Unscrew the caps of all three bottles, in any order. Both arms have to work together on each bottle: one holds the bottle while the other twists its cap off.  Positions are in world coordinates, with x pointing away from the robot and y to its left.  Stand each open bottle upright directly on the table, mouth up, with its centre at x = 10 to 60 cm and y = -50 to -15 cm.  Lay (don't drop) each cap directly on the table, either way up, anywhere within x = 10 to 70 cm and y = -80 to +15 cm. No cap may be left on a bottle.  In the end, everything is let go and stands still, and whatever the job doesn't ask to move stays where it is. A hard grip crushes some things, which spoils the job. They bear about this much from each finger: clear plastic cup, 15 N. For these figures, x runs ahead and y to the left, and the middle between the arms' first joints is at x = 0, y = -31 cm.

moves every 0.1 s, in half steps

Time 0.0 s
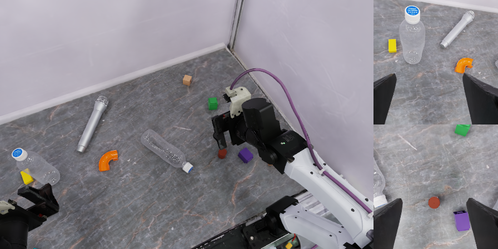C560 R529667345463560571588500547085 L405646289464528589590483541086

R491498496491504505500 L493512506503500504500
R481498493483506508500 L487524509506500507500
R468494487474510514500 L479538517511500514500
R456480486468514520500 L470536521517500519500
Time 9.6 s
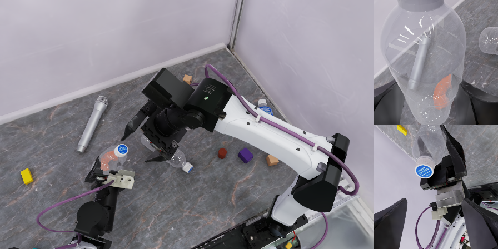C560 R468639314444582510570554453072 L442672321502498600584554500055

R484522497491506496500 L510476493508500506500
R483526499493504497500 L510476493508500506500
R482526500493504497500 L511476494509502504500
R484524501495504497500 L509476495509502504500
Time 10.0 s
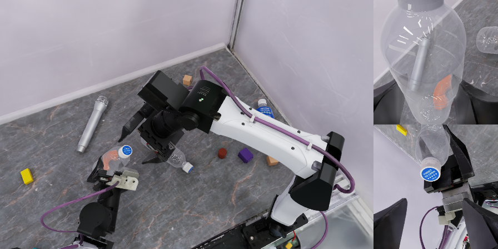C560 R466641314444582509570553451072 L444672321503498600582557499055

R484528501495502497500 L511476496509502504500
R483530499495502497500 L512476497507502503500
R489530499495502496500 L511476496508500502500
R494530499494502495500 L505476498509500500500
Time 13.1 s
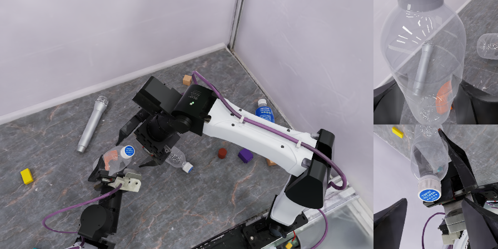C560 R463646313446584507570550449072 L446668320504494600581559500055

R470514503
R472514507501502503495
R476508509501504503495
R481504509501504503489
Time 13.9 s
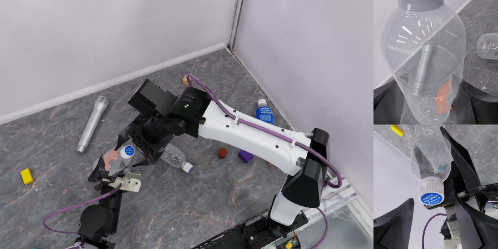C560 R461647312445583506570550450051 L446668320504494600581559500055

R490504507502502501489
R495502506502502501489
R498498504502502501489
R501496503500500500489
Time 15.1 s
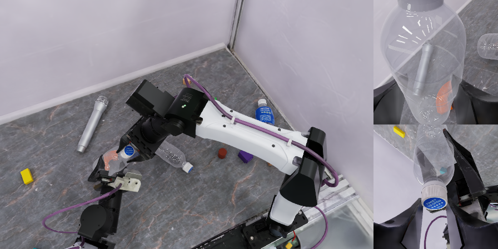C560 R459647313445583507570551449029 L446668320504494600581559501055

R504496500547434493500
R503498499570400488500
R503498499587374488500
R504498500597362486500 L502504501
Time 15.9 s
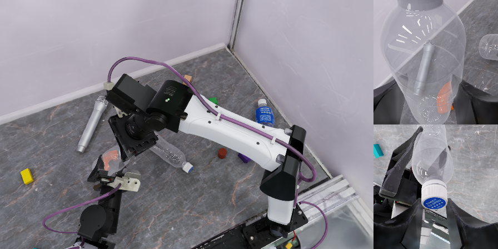C560 R460647314446584510566535566029 L445668320503493600581558502055

R502490501554420494500 L504506500
R501490498546432497500 L504506500
R498492499558412494500 L504504500
R495494497573388490500 L504502500
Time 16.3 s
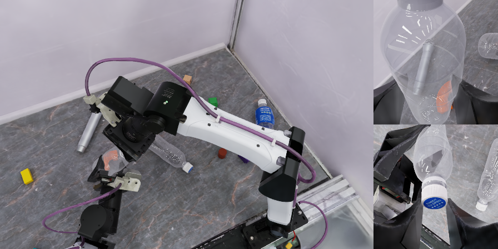C560 R461647314446584511539514591029 L445668320503494600581559501055

R497486496570392491500 L502502501
R498482495560408495500
R503472493548424496500
R511462492540432499500
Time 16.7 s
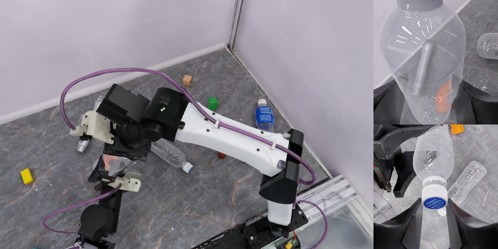C560 R462647314447584511499487599029 L446668320504494600581559500055

R510462489530450501500
R509462491520466505500
R505462489510480507500
R505466489506486507500
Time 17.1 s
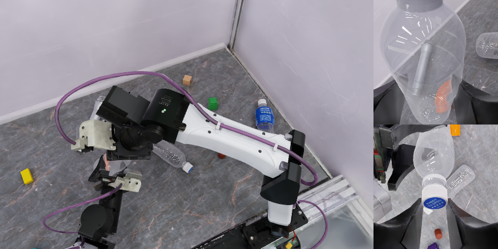C560 R462646314447584510484478596029 L446669320505495600581559499055

R503468488503490508500
R506474487504490506500 L497494501
R506480487502492505500 L496492500
R506486492500496504500 L496492500
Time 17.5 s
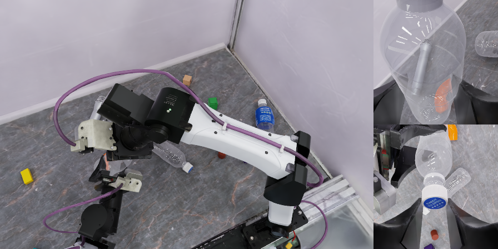C560 R463642313444582510481475595029 L446669320505495600580560499055

R503496495 L496494498
R500508500 L496492500
R499514502 L498494499
R499514502 L498494499
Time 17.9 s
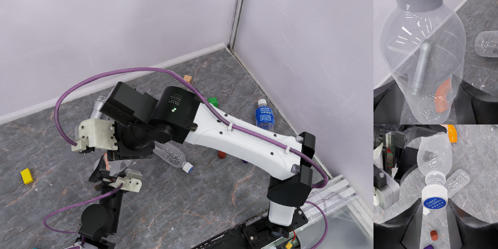C560 R463640313442581509481475595029 L446669320505495600580560499055

R499514502 L498494499
R499514502 L498494499
R499514502 L498494499
R499512502 L498494499
R498508504 L498496499
R496506503
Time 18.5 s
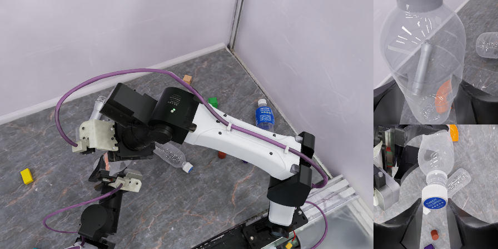C560 R463641312443582509480476595029 L446669320504495600581559500055

R496504503
R496504503
R496504503
R496504503
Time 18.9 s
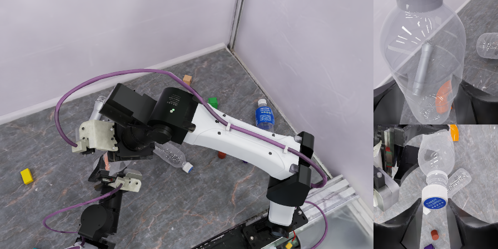C560 R463642313444582509480476595029 L446669320504494600581559500055

hold
hold
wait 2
R519494498499502497500 L497498512501504494500
R537494495499504493500 L495494524501508487500
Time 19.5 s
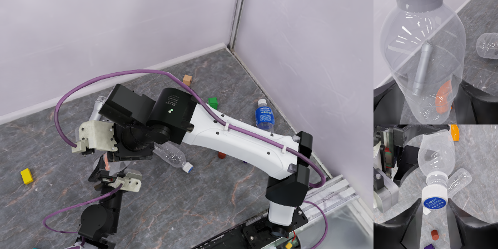C560 R463642313444582509480476595029 L446669320504494600581559500055

R561512489497506483500 L490492549501512478500
R580532480494508475500 L490488573503518470500
R591540476495510473500 L493492581499520469500
R587546475495512473500 L503510583492522470500
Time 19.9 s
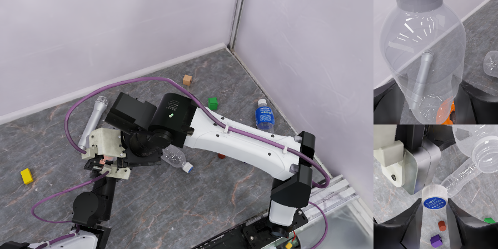C560 R471649310454588507481482596029 L442665329506489599587549500055

R579546473496512476500 L510520582487522472500
R573552472496512476500 L510526587482522472500
R565562469496510476500 L504536586480520473500
R556564469497510479500 L498542583478520472500
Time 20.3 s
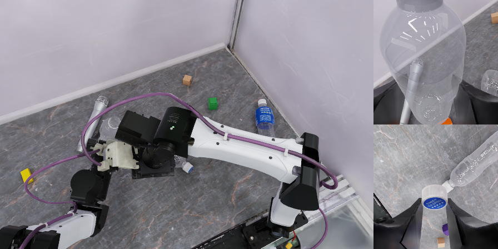C560 R480661307468595505483489598029 L442664342512490599592537493055

R549562472498510481500 L497548578478520472500
R542562476499510484500 L495552577478522472500
R541562479499510484500 L493552576477524469500
R540558481499508484500 L493550572479524470500
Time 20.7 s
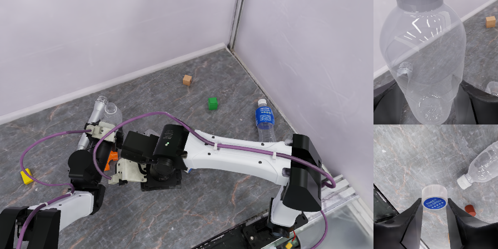C560 R487674303480598503486494599029 L440668354518494598595525484055

R538560480499510484500 L495548566478524467500
R538566480500510482500 L499546559478524467500
R538572480499510479500 L499546555477522469500
R540578481498510477500 L498546541479518475500
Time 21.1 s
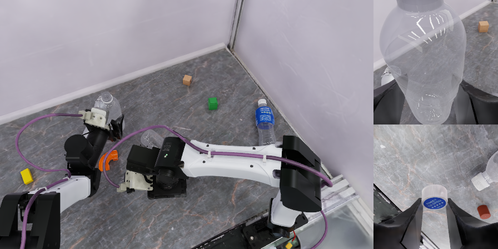C560 R492684300488599502490497599029 L439672363525497597596511475055

R538584480496510476500 L499550530481516480500
R537580482497510479500 L500548520483514483500
R534570483498508481500 L499548515488510488500
R526558488500506487500 L496546509491508491500
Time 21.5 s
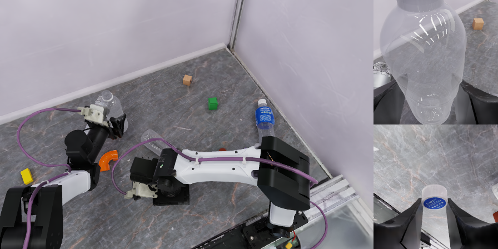C560 R496696297497600500495500600029 L440677366529500596596503471055

R519542491501504489500 L495538506492504494500
R517538492502502492500 L493532506495504496500
R516532494502500492500 L490524507
R518530495502500492500 L490524507
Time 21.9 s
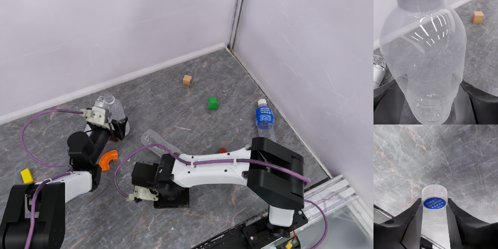C560 R496702297498600500496500600029 L440682366530503595595501470055

R519522498502500492500 L490520507
R519520498502500492500 L490518507
R519518498502498492500 L490516507
R521522497502498492500 L490518507
